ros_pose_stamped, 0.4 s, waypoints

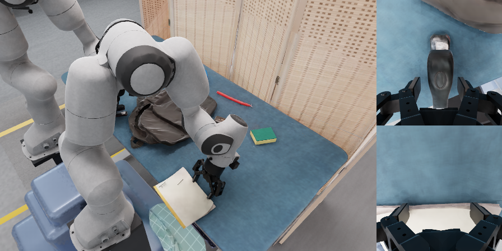R 313 -373 15, -43 3 -90, -9 -100 1, 85. L 270 216 43, -27 16 -95, -51 -86 0, 52. Camera -67 -737 942, 44 52 -73, 76 -65 0
right_pose: {position: {x: 0.3133, y: -0.3733, z: 0.0153}, orientation: {x: -0.974, y: 0.043, z: 0.222, w: 0.006}}
right_gripper: {position: 0.0849}
left_pose: {position: {x: 0.2702, y: 0.2165, z: 0.0432}, orientation: {x: -0.952, y: 0.262, z: 0.151, w: 0.042}}
left_gripper: {position: 0.0520}

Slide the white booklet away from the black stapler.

right_pose: {position: {x: 0.3140, y: -0.3727, z: 0.0283}, orientation: {x: -0.975, y: 0.060, z: 0.214, w: 0.013}}
right_gripper: {position: 0.0500}
left_pose: {position: {x: 0.2704, y: 0.2150, z: 0.0432}, orientation: {x: -0.952, y: 0.263, z: 0.151, w: 0.040}}
left_gripper: {position: 0.0098}
